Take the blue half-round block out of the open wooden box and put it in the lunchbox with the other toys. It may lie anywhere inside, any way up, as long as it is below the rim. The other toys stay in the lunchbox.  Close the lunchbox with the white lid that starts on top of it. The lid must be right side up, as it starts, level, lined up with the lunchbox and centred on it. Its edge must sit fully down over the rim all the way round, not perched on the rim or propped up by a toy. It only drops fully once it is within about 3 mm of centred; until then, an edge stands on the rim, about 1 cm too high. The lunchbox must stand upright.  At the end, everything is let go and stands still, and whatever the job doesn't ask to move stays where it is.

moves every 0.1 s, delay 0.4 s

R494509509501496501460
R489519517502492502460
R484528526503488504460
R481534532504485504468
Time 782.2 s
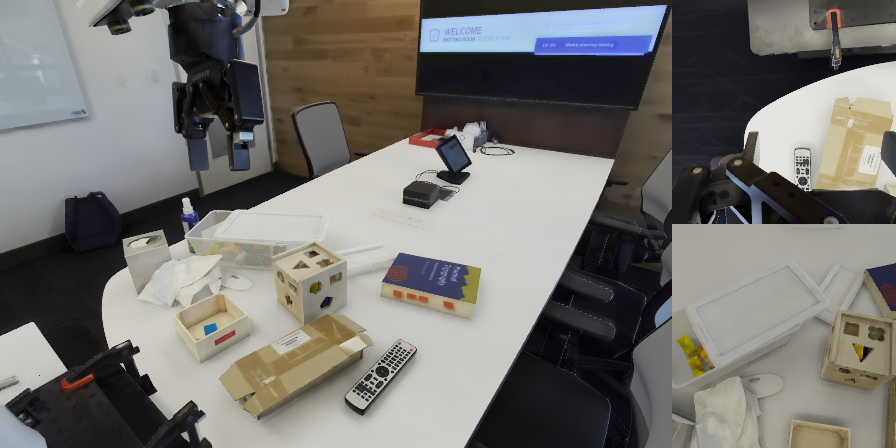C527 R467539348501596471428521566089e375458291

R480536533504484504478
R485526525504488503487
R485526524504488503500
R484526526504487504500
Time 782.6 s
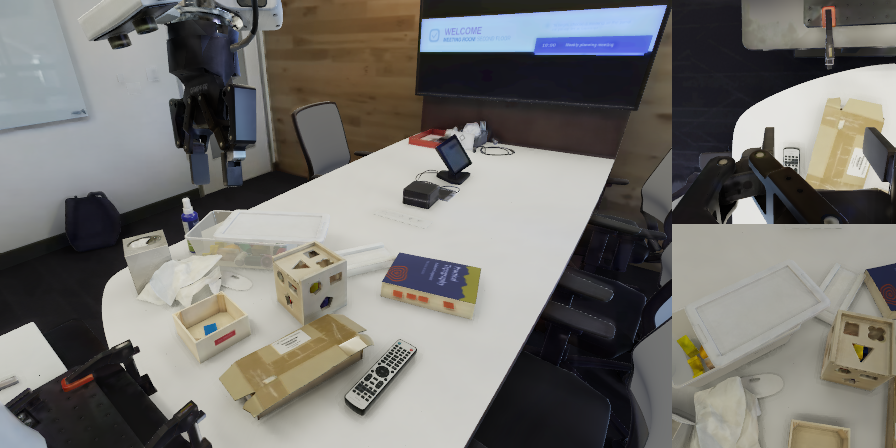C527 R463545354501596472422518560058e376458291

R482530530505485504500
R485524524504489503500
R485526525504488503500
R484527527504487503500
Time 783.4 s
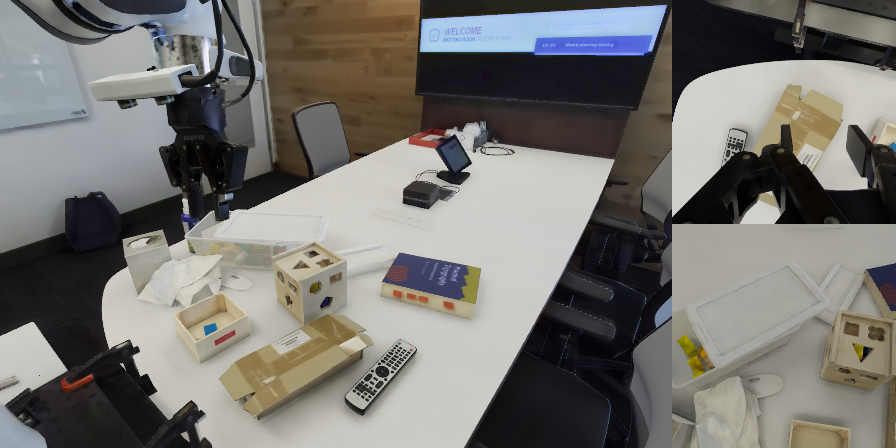C527 R455561367501597477410511542045e382457294

R481531531505485504500
R485525524504489503500
R485526525503488503500
R484528527504487503500
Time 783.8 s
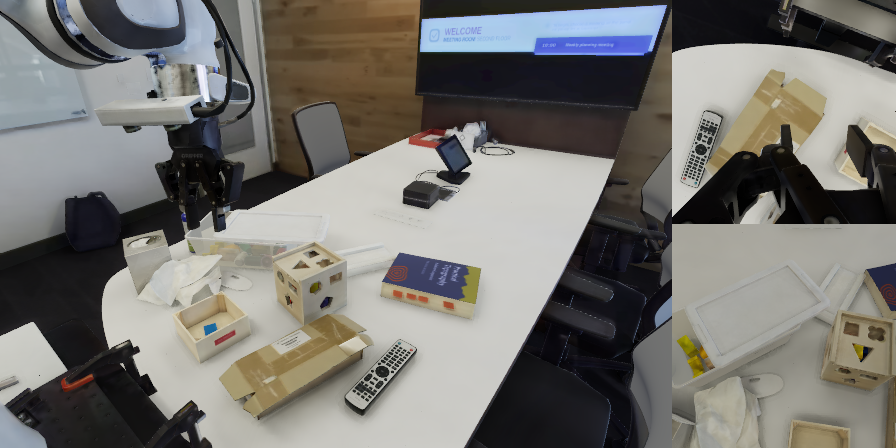C527 R450568374501598480405507531045e385456297

R481531531504485503500
R485525525503489502500
R484527525503488502500
R484528528504487503500
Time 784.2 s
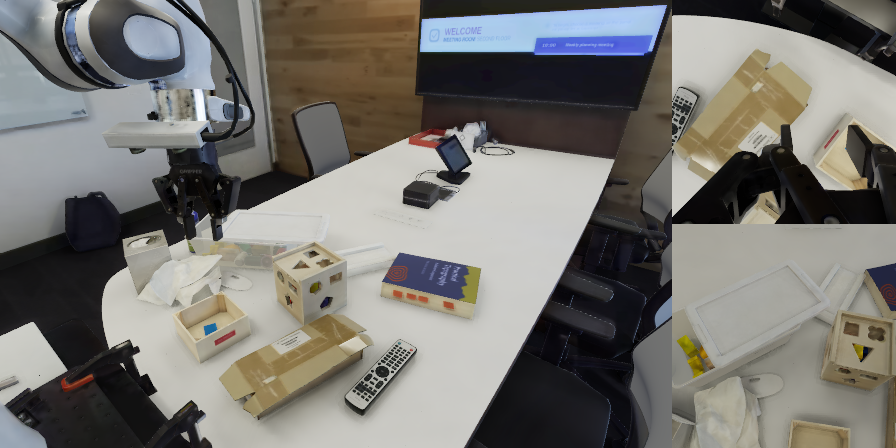C527 R445577383501599484402504518045e389454303

R482531531505485503500
R485525524504489503500
R485527525503488502500
R484528527504487502500
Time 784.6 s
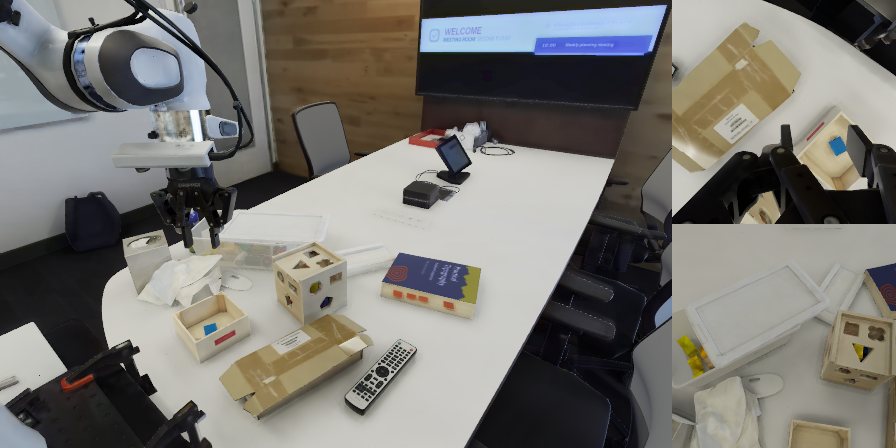C527 R441584389502599486400503507045e393454309

R482531532504485502500
R485525526503489502500
R486527527503489502500
R487529530503488502500
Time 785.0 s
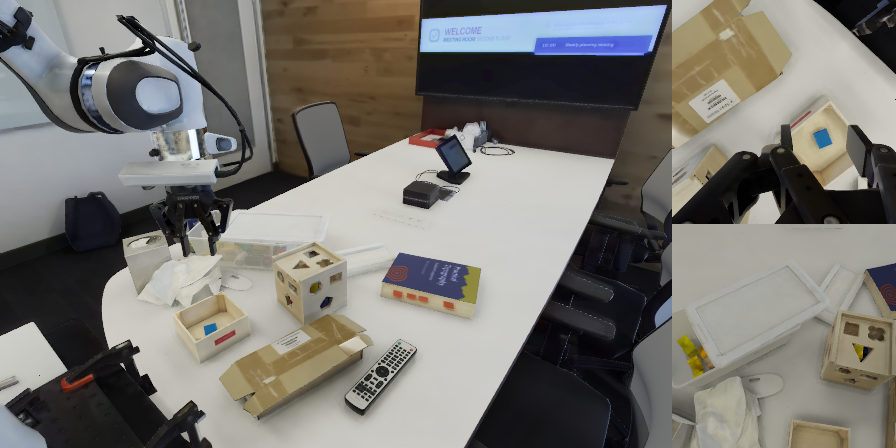C527 R436592396501599490400501495045e396454317

R485533534504486502500
R488526528503489502500
R488530527503489502500
R489533527503489502500
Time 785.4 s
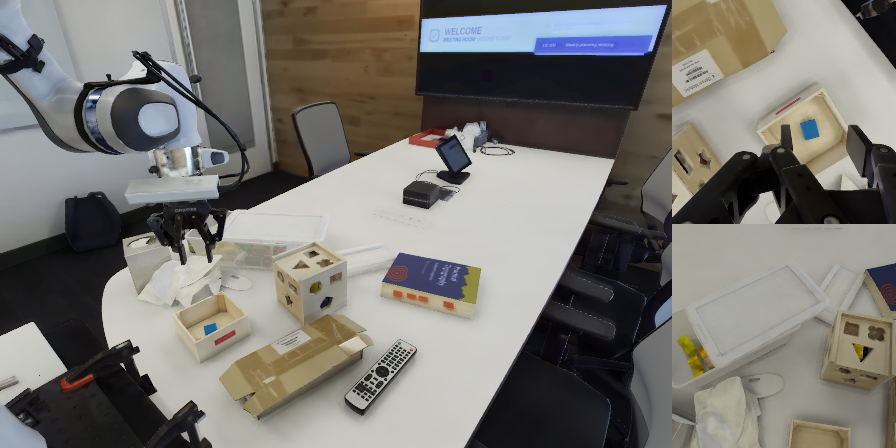C527 R431600402501600493401500483045e399456326

R488538529504488501500
R490531524503491501500
R491535522502492501500
R493538521502492501500
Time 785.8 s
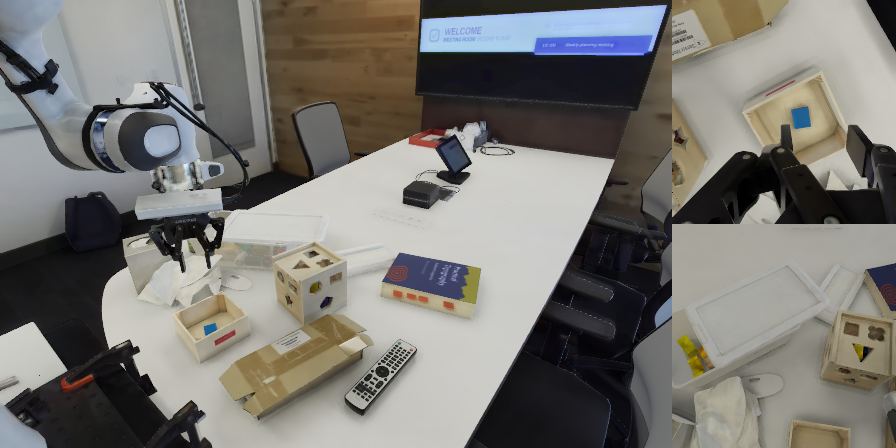C527 R427609408501600495404500472045e402459336

R494541522502492501500
R495535518502493500500
R498533515501495500500
R499529512501496500500
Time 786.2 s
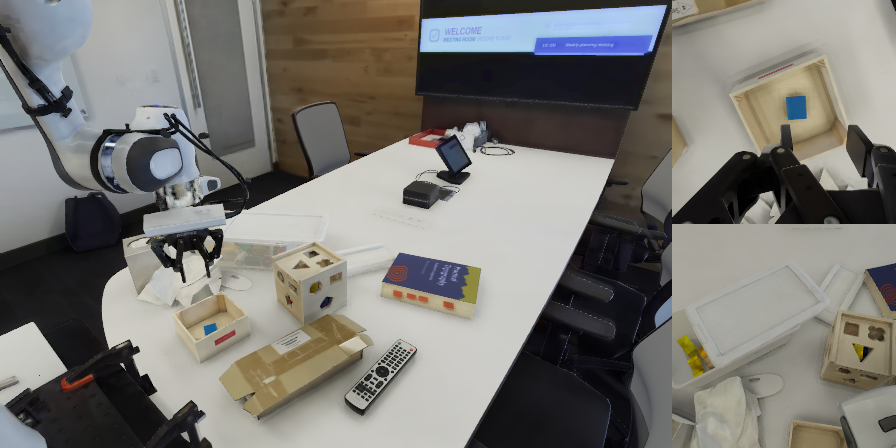C527 R423618413500600498407500464045e405463346

R501525510501497499500
R502522509502497499500
R503519508
R504515507
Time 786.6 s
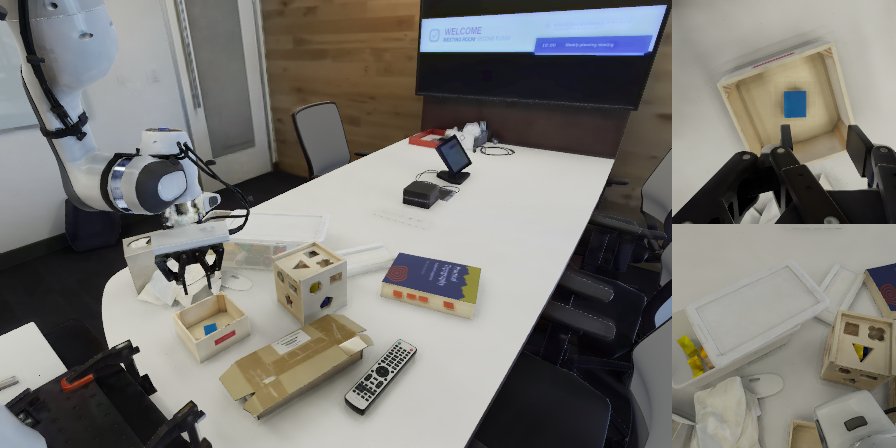C527 R421628416500600498408499460045e408469356

R505513506
R505511506
R505511506
R504511506
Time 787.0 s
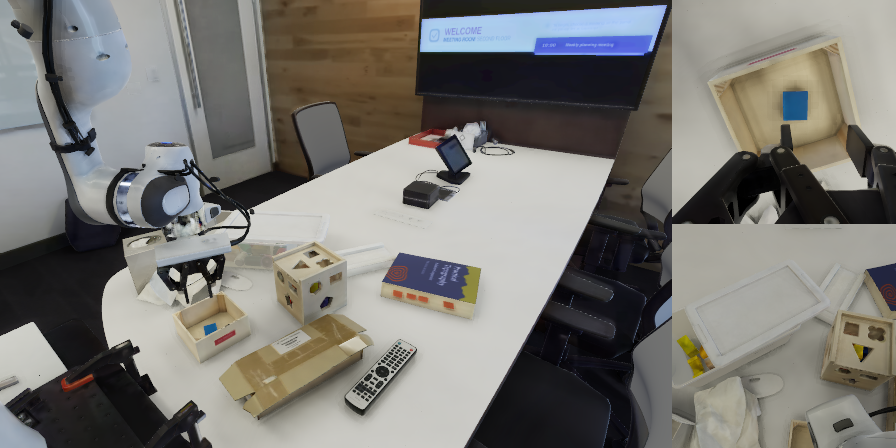C527 R420635417499600499409499459045e409473361

R504508506
R504505506
R504503505
R505501505
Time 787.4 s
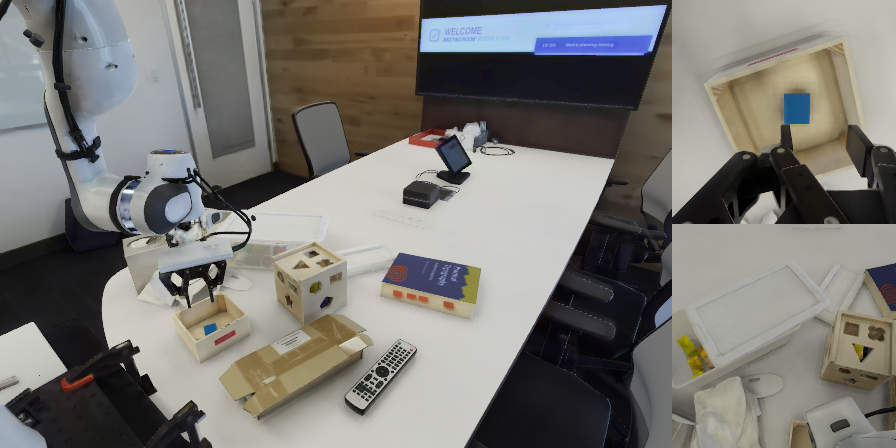C527 R421638418499600499409499458045e410476364

R504501504
R502500502
hold
hold
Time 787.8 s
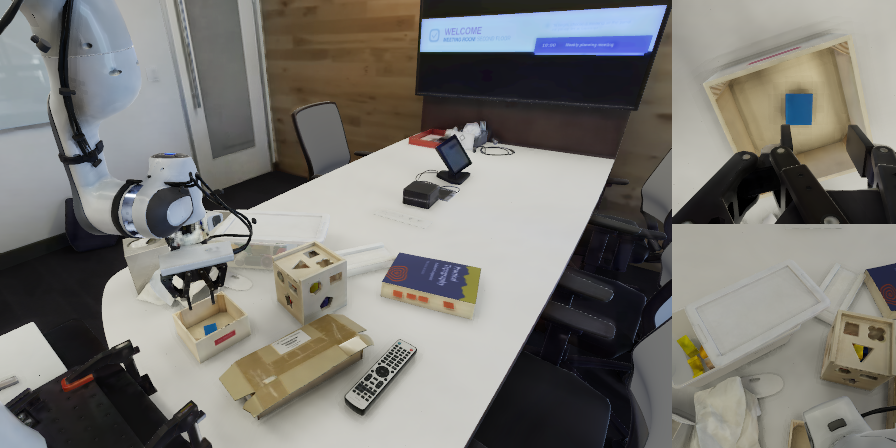C527 R421640418499600499409499458045e410477365

hold
hold
R501513502
R502525504
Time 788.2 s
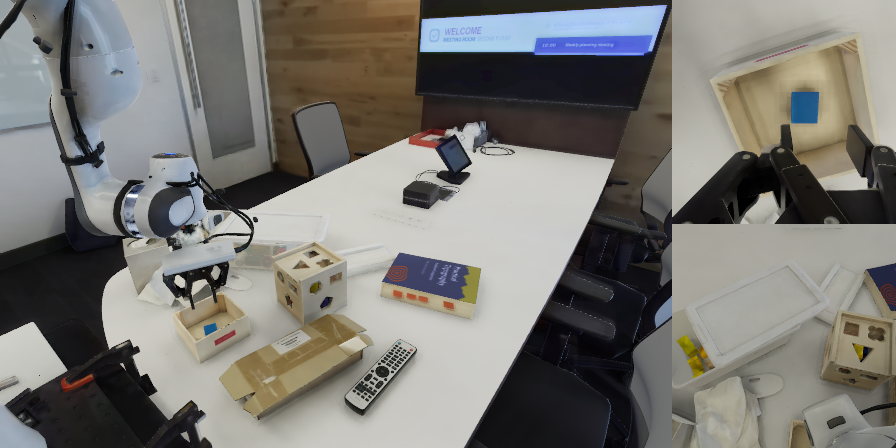C527 R422640419500600500410500457045e410478366

R502538505
R502544505
R501543505
R501535504
R501528504
R501522504
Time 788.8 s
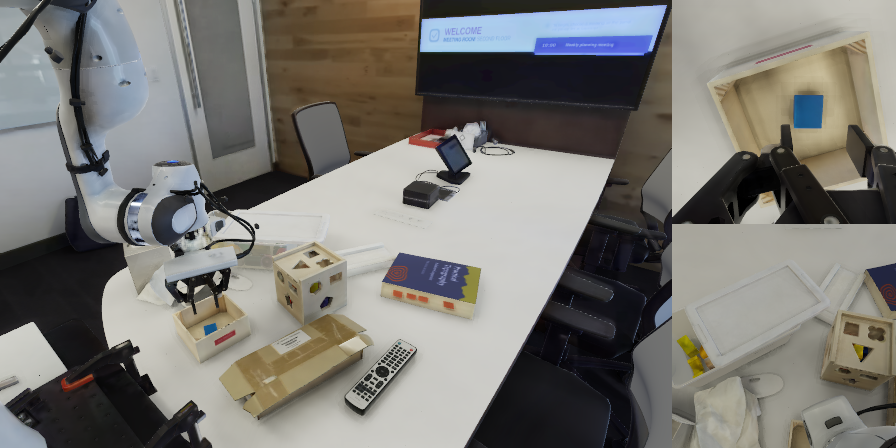C527 R422647420500600500410500457045e411483370

R501517504
R500514503
R500512503
R500508502
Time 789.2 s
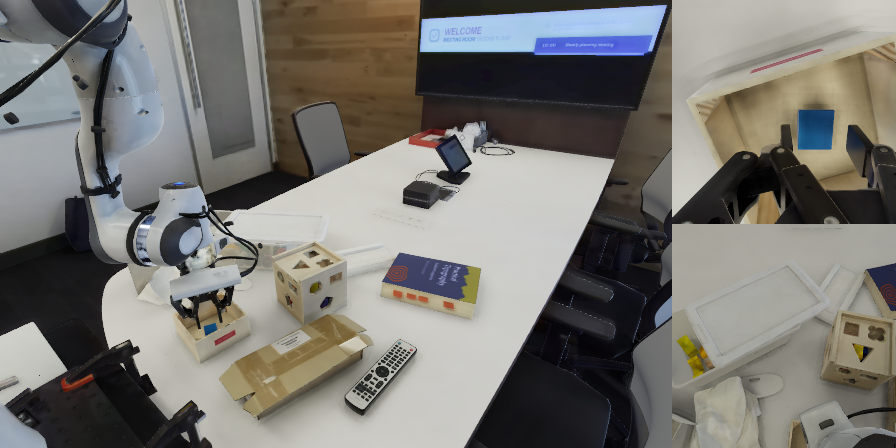C527 R422656420500600500410500457045e413491376

R500508502
R500508502
R500509501
R500507501
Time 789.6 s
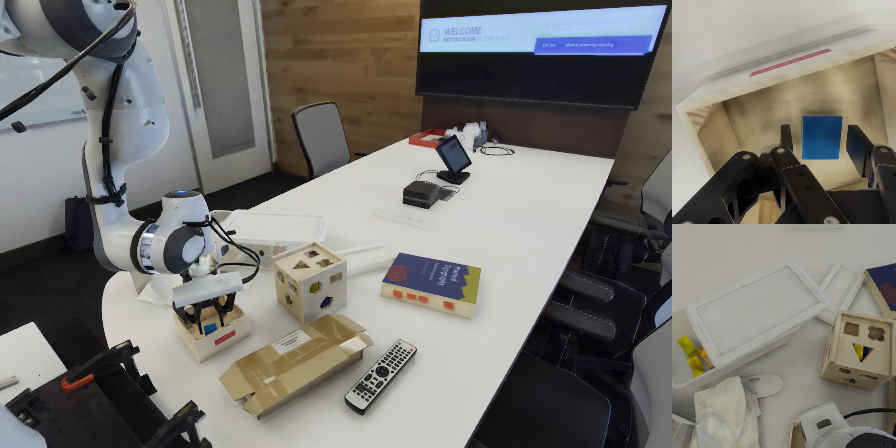C527 R422660420500600500410500457045e413494378

R499505501
R499502501
hold
R500500501500500500460
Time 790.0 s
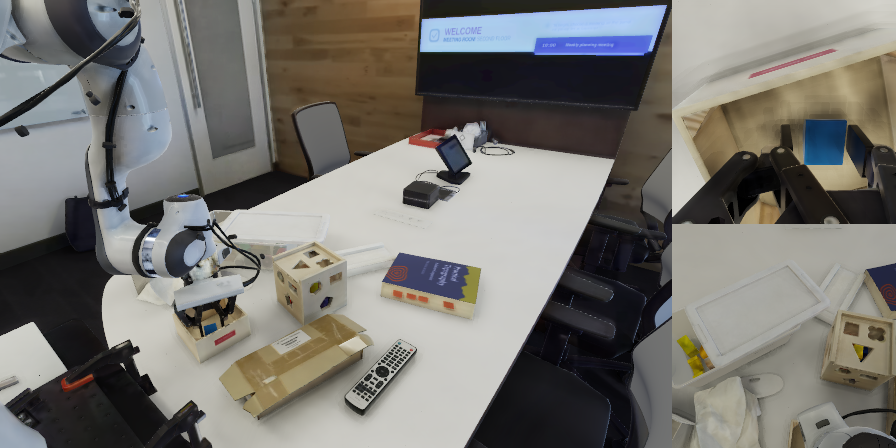C527 R422662420500600500410500457045e414496379

R500500501500500500460
R500500501500500500460
R500500500500500500467
R500500500500500500471
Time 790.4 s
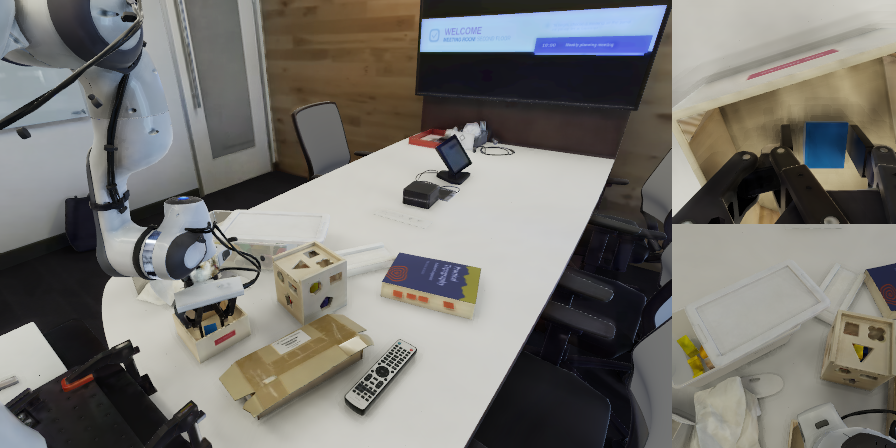C527 R422663421500600500410500457044e414497380

R500500500500500500471
R500500500500500500471
hold
hold
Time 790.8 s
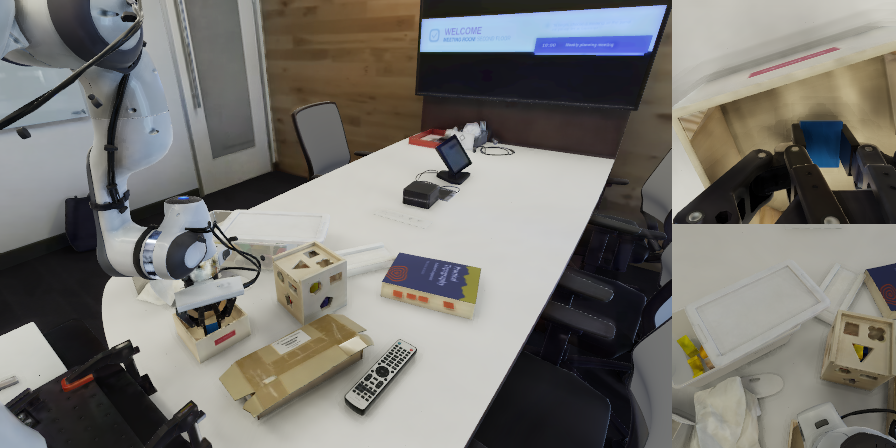C527 R422663421500600500410500457029e414496380

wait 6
R500486500
R500471500
R500447499499494500490
R499426496499489500490
R497412494498482501490
R497428490498485501490
R496428489498481501490
R493435499499477501490
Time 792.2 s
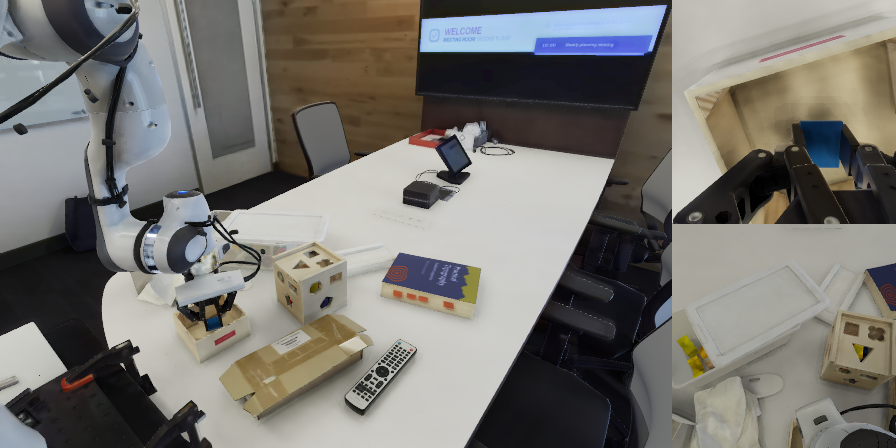C527 R423658423501600502411502455029e413493377

R488436513499473501490
R486449525500476500490
R486463532501480500490
R487477536501482500490
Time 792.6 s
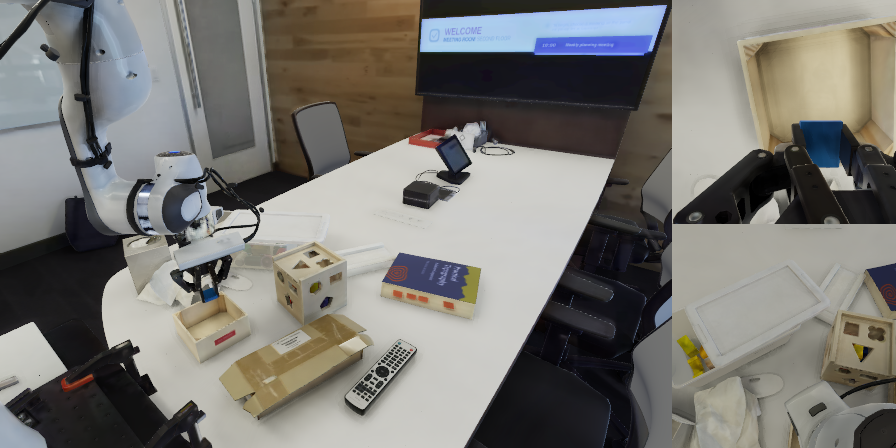C527 R422636426502600502420503440029e411478365

R491488527500487500490
R491494530500488500490
R490499535500489500490
R487501542501488500490
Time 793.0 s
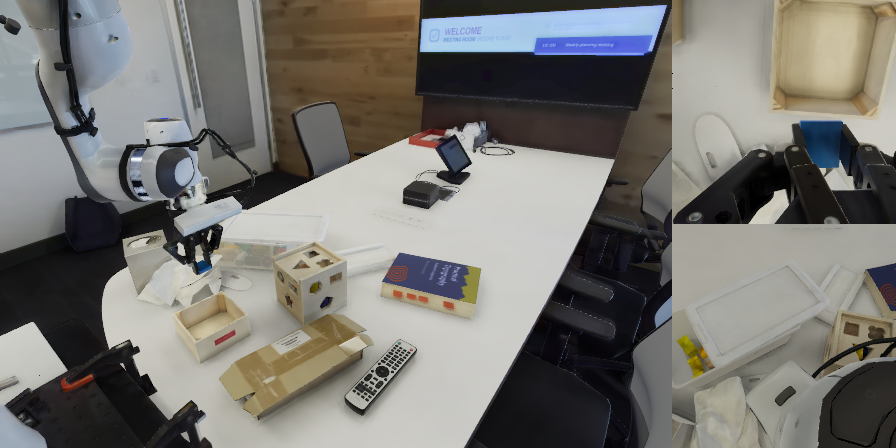C527 R418624435502600505433505426029e410472359

R488502536500490500490
R487503538500489500490
R487502540500489500490
R486501545501488500490
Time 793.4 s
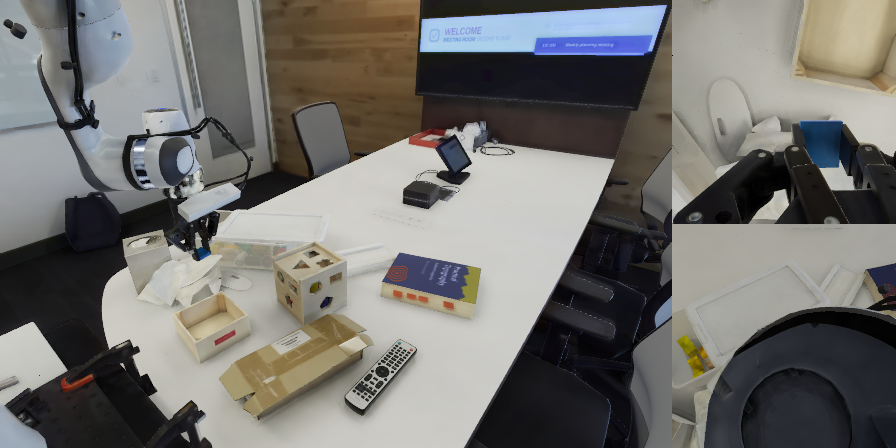C527 R415622445502600508441508420029e410473361

R489501537500490500490
R488501538500490499490
R488502540500489499490
R486501545501488499490
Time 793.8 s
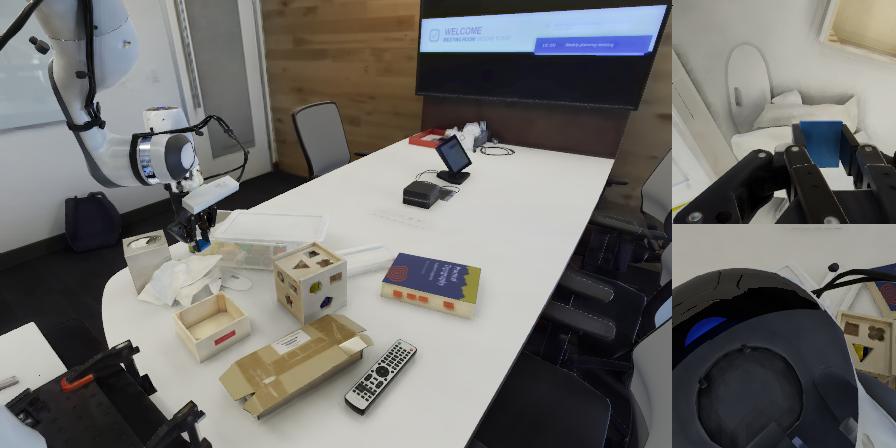C527 R412622456502599511448511415029e410478366

R488501538500490500490
R488501539500490499490
R488501541500490499490
R486501546501489499490
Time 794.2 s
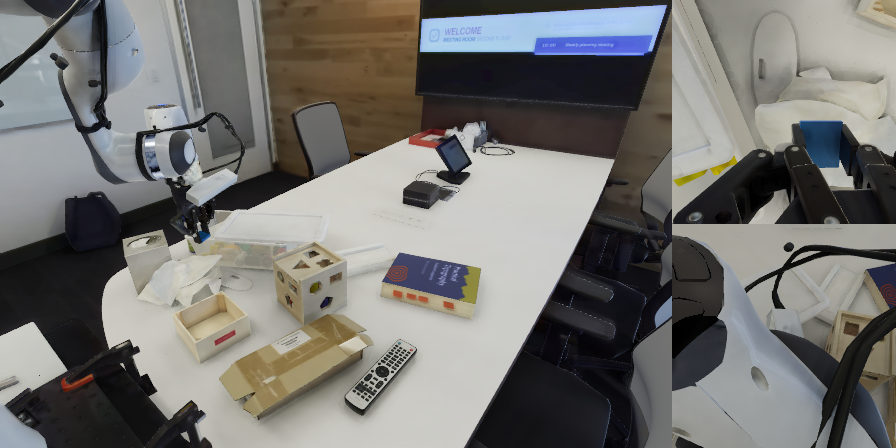C527 R408622467503599514455514412029e409483371

R488501539500490499490
R488502540500490499490
R488502543501490499490
R487501546501489499490
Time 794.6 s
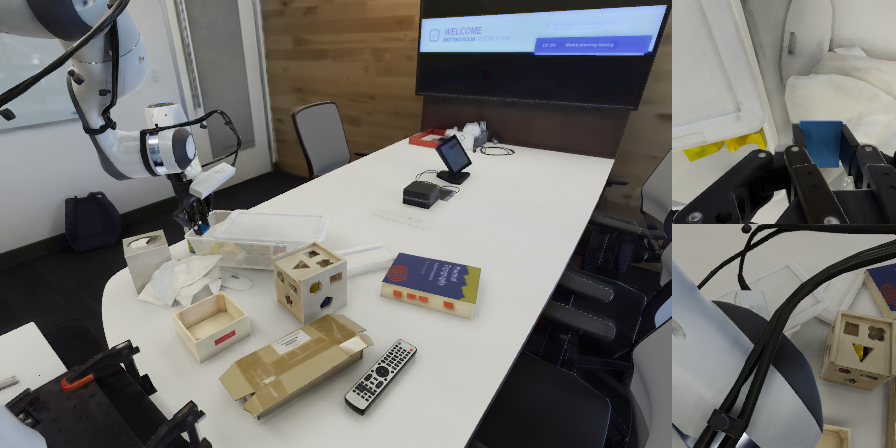C527 R405622479504599516463516409029e408488376

R489501540500491499490
R490501536500491500490
R491501532500492500490
R493501529500493500490
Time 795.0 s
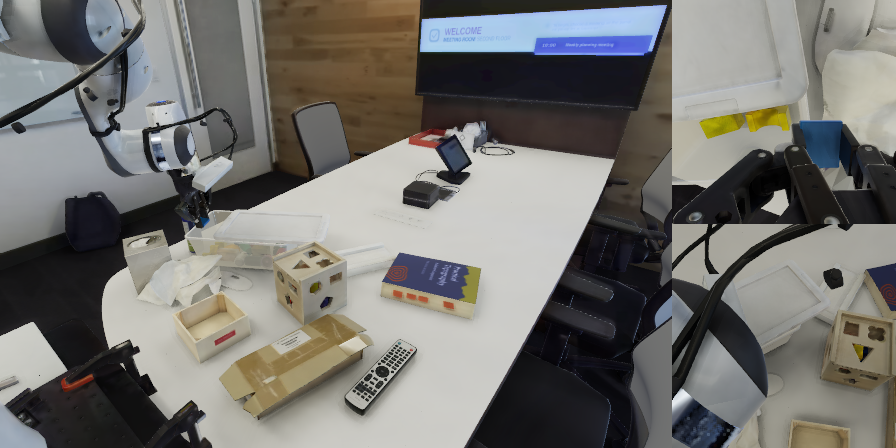C527 R401622492504598519472520406029e406496381

R494500525500493500490
R494500521499494500490
R495500518499495500490
R496499515499495500490
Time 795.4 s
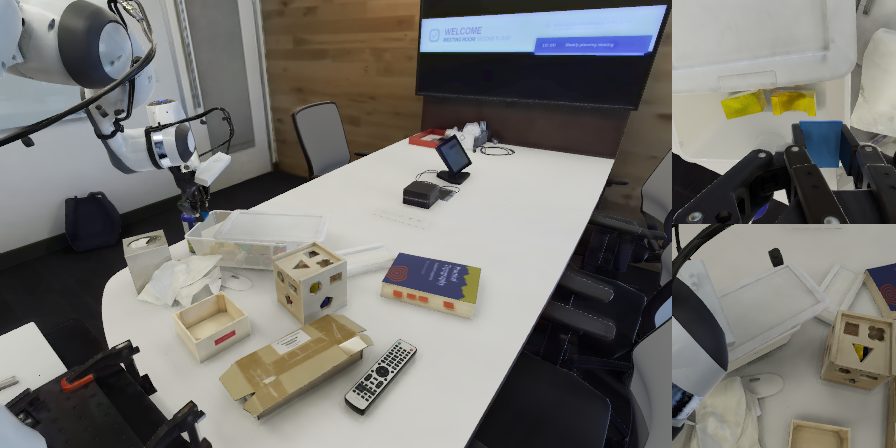C527 R398622500504598521477522405029e405502384

R496499513499495500490
R496499512499496501490
R496499511499496501490
R497499509499496501490
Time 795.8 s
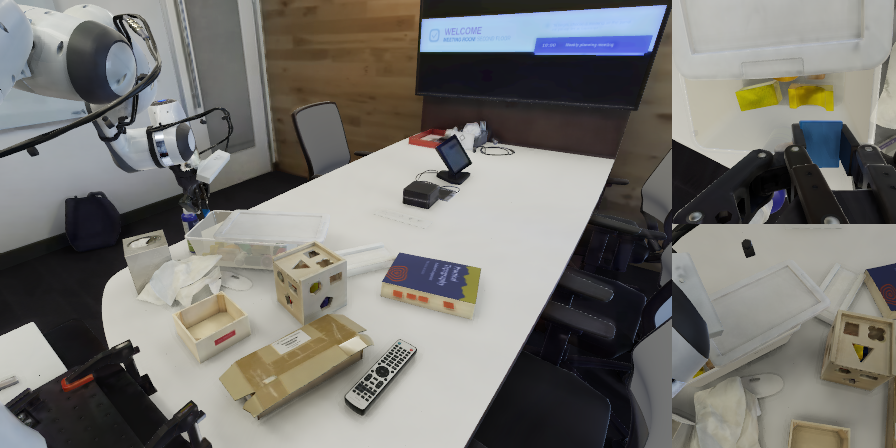C527 R397623506505597523481523405029e404507387

R498499506498497501490
R499498503498497501490
R499498502498497501490
R499497501498497501490
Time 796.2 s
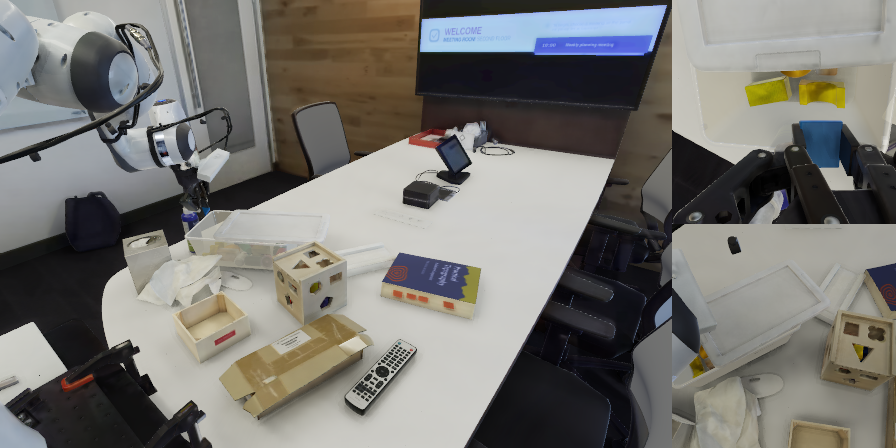C527 R396623509505597524483524404029e403510388

R499498500498498501490
R499498500
hold
hold
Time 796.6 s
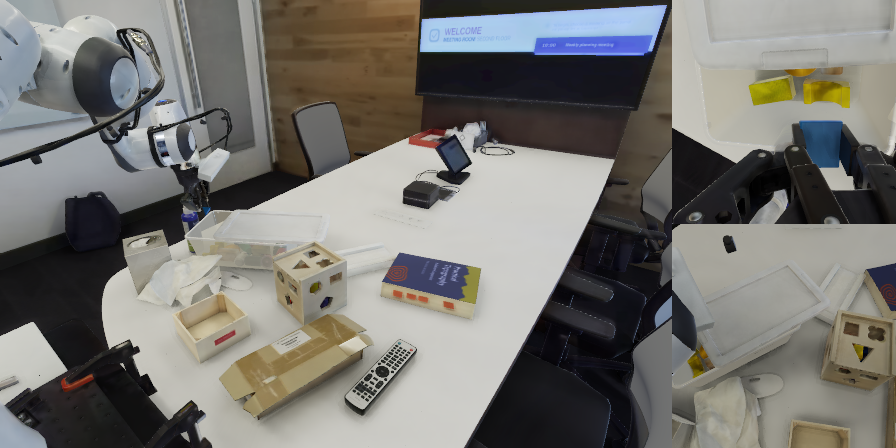C527 R396623510505597524484524404029e403511388

hold
hold
hold
hold
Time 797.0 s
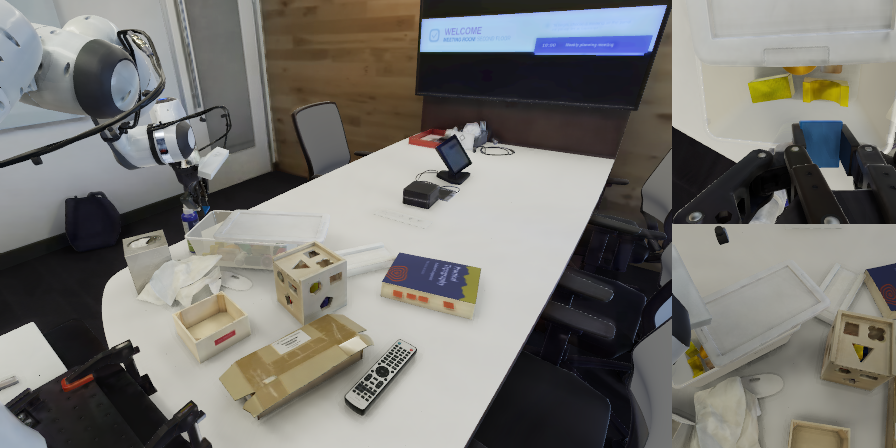C527 R395622510505597522485523404029e403511388

R498499500
hold
hold
hold
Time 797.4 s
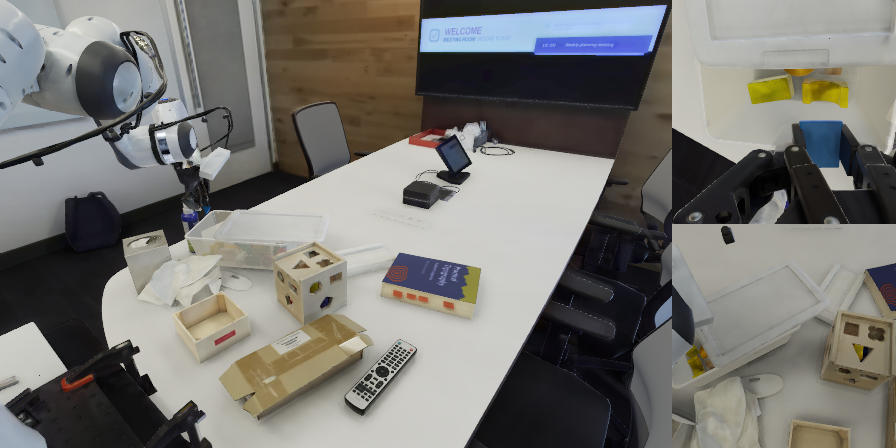C527 R396623510504597522485523404029e403512388

hold
R501513501
R502526502
R503540506
R504549510501499500490
R504552514
R503539515
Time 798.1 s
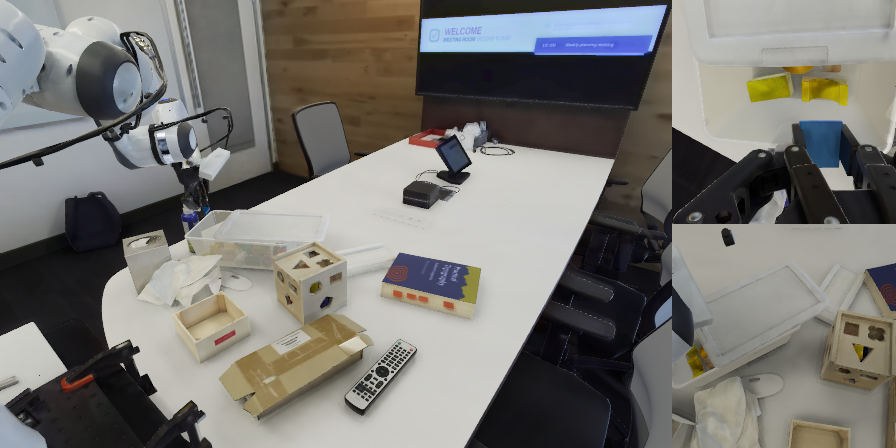C527 R395623510503598522485522404029e403513389

R502534517503499499490
R501528518503499498490
R501525517503499498490
R500524514503500498490
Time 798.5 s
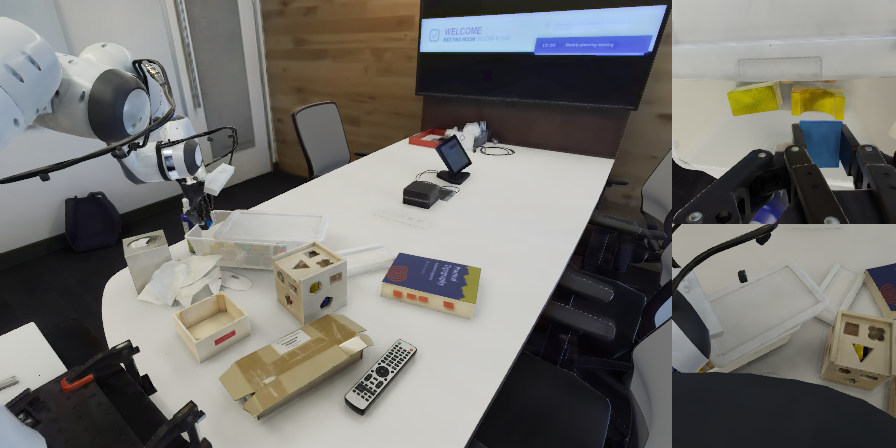C527 R396638510502598519485519403029e404523391

R501520512502500498490
R501517510
R502513509
R501512508
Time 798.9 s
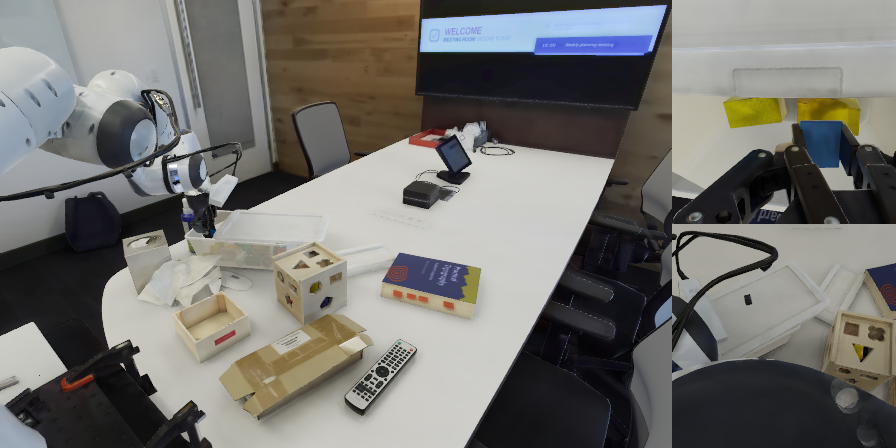C527 R396645512501598520485520403029e403531392

R501511507
R500511506
R500511506
R500508505
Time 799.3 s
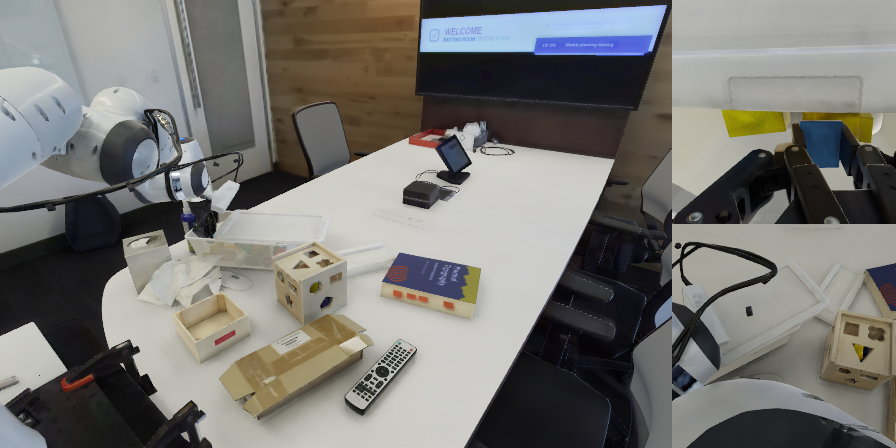C527 R397649514502598521485521403029e402538392

R500505505
R499503504501500498516
R499501503501500498516
R499501502500500498516
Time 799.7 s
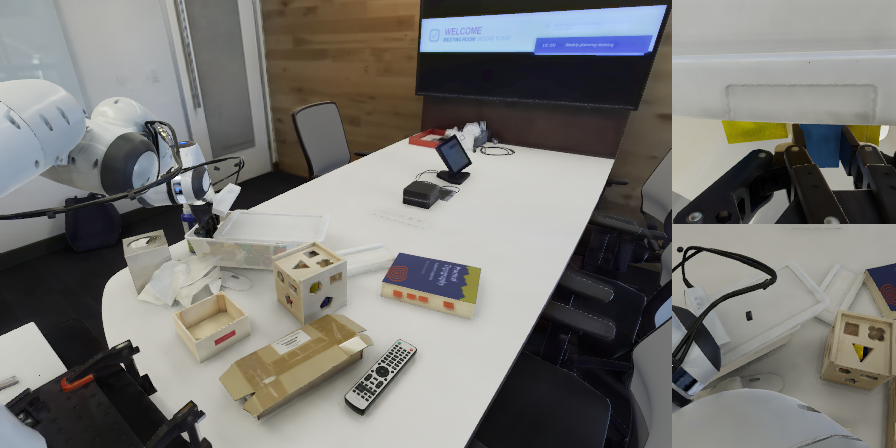C527 R397653515502598521485521403029e401543392

R500501502500500498510
hold
hold
hold
